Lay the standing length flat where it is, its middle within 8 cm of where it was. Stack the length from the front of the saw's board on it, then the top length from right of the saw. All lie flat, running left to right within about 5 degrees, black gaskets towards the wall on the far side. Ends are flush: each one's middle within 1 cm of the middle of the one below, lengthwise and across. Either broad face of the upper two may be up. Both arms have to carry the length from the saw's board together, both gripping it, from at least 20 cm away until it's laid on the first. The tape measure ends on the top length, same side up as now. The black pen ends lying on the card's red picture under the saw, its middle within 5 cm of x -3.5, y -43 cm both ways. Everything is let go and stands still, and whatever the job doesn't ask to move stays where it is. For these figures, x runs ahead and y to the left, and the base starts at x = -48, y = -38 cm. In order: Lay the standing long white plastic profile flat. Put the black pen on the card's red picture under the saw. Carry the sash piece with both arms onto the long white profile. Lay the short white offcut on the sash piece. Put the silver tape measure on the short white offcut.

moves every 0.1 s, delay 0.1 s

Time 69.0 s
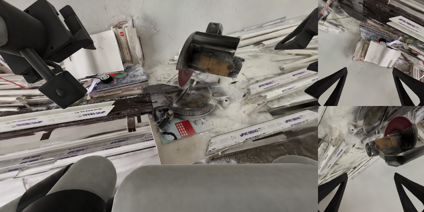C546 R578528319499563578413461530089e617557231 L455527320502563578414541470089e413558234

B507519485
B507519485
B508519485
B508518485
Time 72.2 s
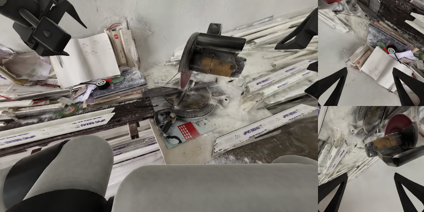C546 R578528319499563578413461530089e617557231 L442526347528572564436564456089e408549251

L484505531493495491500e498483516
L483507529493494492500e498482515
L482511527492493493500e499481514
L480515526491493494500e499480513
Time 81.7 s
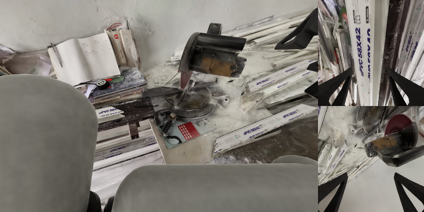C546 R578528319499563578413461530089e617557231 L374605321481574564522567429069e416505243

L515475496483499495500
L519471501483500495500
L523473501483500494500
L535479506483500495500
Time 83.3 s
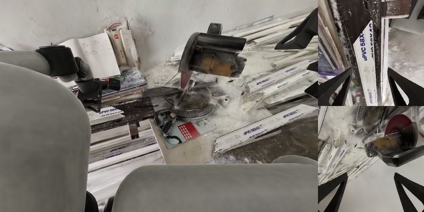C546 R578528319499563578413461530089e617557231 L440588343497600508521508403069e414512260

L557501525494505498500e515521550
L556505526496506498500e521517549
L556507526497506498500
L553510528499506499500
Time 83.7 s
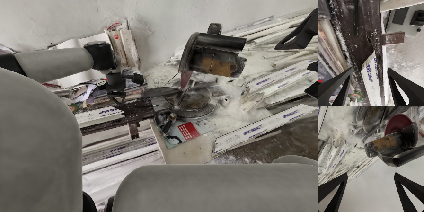C546 R578528319499563578413461530089e617557231 L461589353499600501516501401069e420522279

L551515524499507500500
L545515519498506499500
L537511516498505499500
L525507511499503500500e519500517
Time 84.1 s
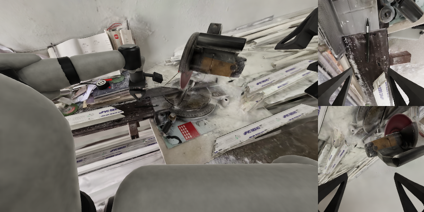C546 R578528319499563578413461530089e617557231 L479594363500600501508501400069e430529293

L517506506499503500500e515495511
L510500504
L504498502
L501498500
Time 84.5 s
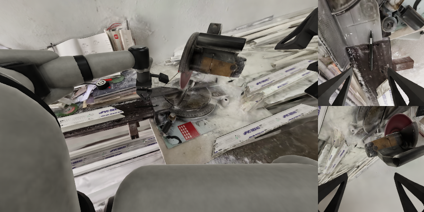C546 R578528319499563578413461530089e617557231 L484596365499600500505500400069e435529297

hold
hold
hold
hold
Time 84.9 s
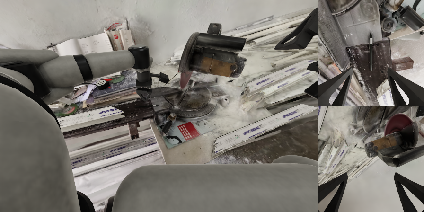C546 R578528319499563578413461530089e617557231 L484596365500600500505500400069e435529297

hold
L499515501500500500469
L498529501500499499469
L499538499499499499482
L499540498
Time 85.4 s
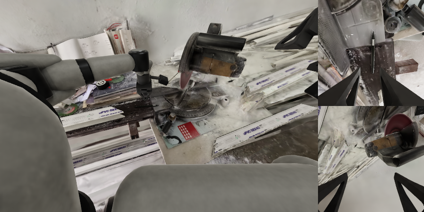C546 R578528319499563578413461530089e617557231 L484602366500600501506501400037e435532298

L501527499
L501519498
L501511499
L500508500
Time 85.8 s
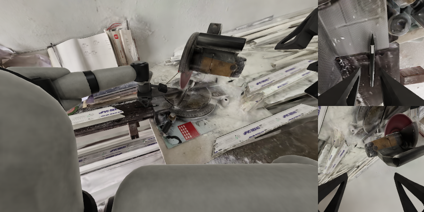C546 R578528319499563578413461530089e617557231 L484611366501600500506500400037e435538298

L501506499
L500504499
L500503499
L500503500
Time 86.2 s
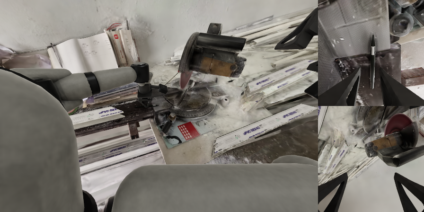C546 R578528319499563578413461530089e617557231 L484612366501600500506500400037e436538298

L500502500
L500502499
L500502499
hold
hold
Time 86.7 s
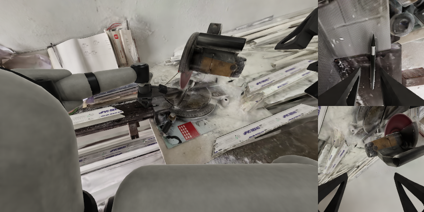C546 R578528319499563578413461530089e617557231 L484613366501600500506500400037e436538298

hold
hold
L500500500500500500463
L500500500500500500463
L500500500500500500477
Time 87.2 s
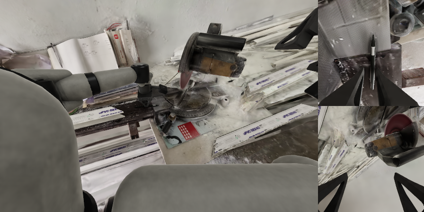C546 R578528319499563578413461530089e617557231 L484613366501600501506501400005e436538298

hold
L500502498
L500502498
hold
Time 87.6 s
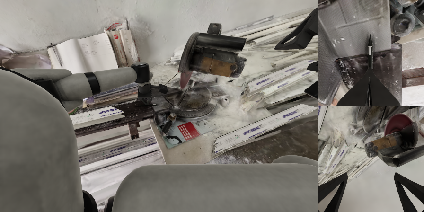C546 R578528319499563578413461530089e617557231 L484612366501600501506501400000e436538298

L500492498
L501483496
L501476496
L500472499
L499477501
L499483500
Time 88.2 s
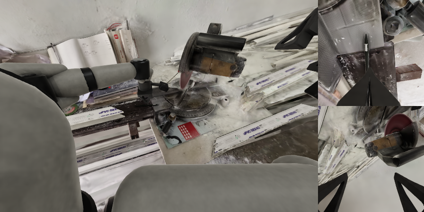C546 R578528319499563578413461530089e617557231 L485607365500600500505500400000e435535298

L499489499
L499492500
L499494501
L500495501
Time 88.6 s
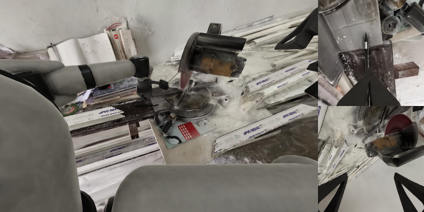C546 R578528319499563578413461530089e617557231 L485605364500600500505500400000e434533297

L500495500
L500495500
L500495501
L500497501
L500498501
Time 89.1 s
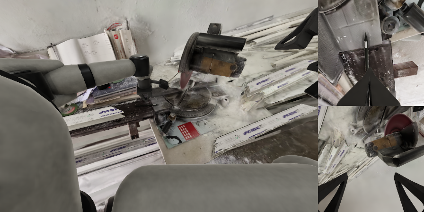C546 R578528319499563578413461530089e617557231 L485604364500600500505500400000e434533297

hold
hold
L500499500500500500538
L500499500500500500538
L500500500500500500530
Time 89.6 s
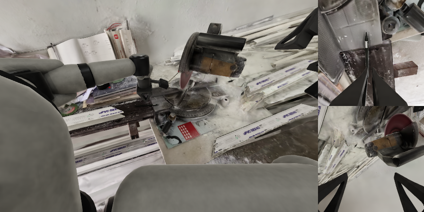C546 R578528319499563578413461530089e617557231 L485603364500600500505500400018e434533297

L500500500500500500509
hold
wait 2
L497510505500502500500
L494519511501504501500
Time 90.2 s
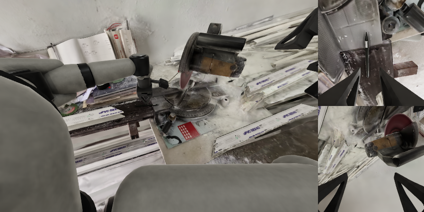C546 R578528319499563578413461530089e617557231 L485603365500600500505500400037e434533297

L494525510501503501500
L499528504
L503520502
L502513502
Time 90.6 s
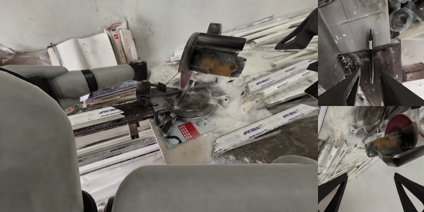C546 R578528319499563578413461530089e617557231 L483612367500600500503500400037e435537298

L501508502
L500508503
L500506502
L500504502
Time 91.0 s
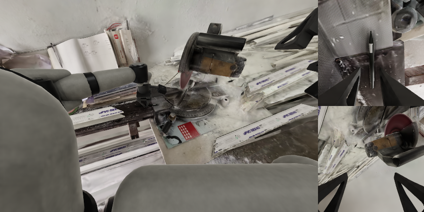C546 R578528319499563578413461530089e617557231 L483613367500600500503500400037e435538298

L501502502
L501502502
L501502502
L501502502
L501502501
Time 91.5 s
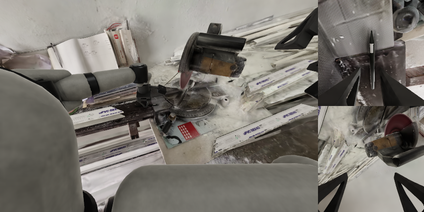C546 R578528319499563578413461530089e617557231 L483613367500600501503501400037e436539298

L500502501
L500502500
hold
hold
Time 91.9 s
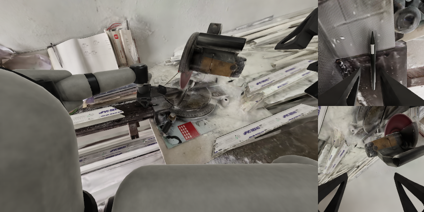C546 R578528319499563578413461530089e617557231 L483614368500600501502501400037e436539298

hold
hold
L500500500500500500463
L500500500500500500463
L500500500500500500478
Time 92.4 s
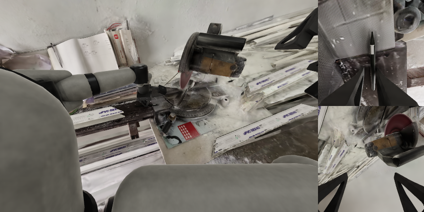C546 R578528319499563578413461530089e617557231 L483614368500600501502501400016e436539298

L500500500500500500493
L500500500500500500493
L500500500500500500493
L500491499
L501481498
L501477496
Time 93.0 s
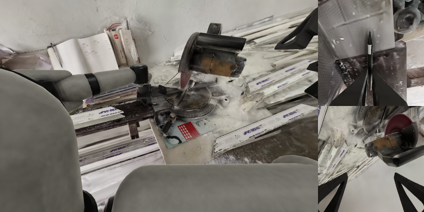C546 R578528319499563578413461530089e617557231 L483613367500600501502501400008e436538298

L499475497
L498481496
L499486497
L499492497
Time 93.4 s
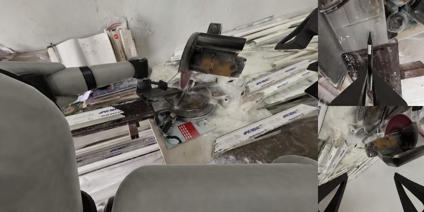C546 R578528319499563578413461530089e617557231 L484606367500600502501502400008e435534298

L499496498
L499497498
L499497498
L499498498
L499498498
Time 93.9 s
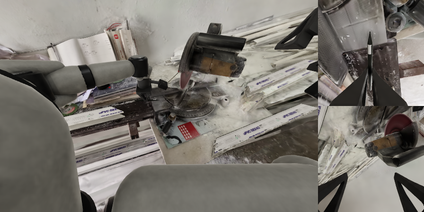C546 R578528319499563578413461530089e617557231 L484605367500600502501502400008e434534297

L499498499
hold
hold
hold
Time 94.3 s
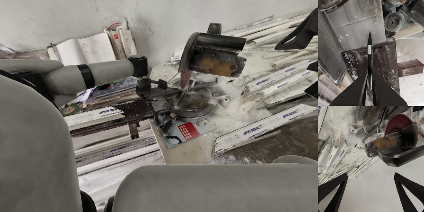C546 R578528319499563578413461530089e617557231 L483605366500600501502501400008e434533297

hold
L509500488500498500493
L518501477500496500493
L529503466500496500493
L533504462501495500493
L538504458501495499493
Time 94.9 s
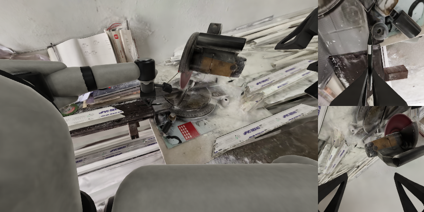C546 R578528319499563578413461530089e617557231 L490604356499600500509500400008e435534297

L538504458501494499493
L539507458500494500493
L541508460500495500493
L548510471501496499493
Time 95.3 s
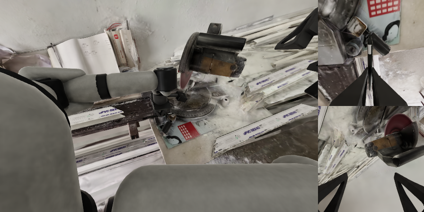C546 R578528319499563578413461530089e617557231 L506607336500600499519499402008e441539301

L553512478502494500493e545507523
L563515491503493500493e557512525
L577518497502494499493e569512525
L579521508502495499493e576509522
